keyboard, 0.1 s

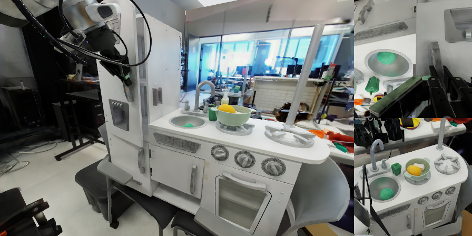R -172 43 499, 33 87 37, -76 2 65, 14. Camera 209, 1 32 95, 100 -2 0

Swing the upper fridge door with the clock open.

> a19 r1 s10 e6 x14
